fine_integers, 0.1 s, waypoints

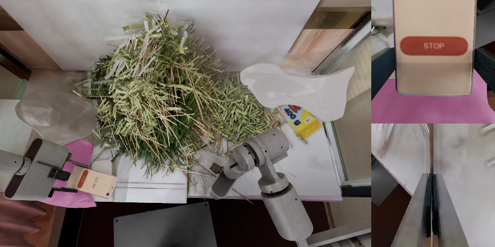R 364 -313 47, -8 2 -100, 69 -72 -7, 1. L 451 180 112, -13 -26 -96, -91 41 1, 76. Base. Camera 332 -197 776, 35 -3 -94, -16 -99 -3
36354,-31300,4656,-28723,-11487,1012,67,45093,17962,11167,15713,-24139,2220,7575,0,0,0

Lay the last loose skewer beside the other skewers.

36708,-28954,5696,-27764,-13188,1187,0,45046,17882,11246,15850,-24065,2323,6414,0,0,55
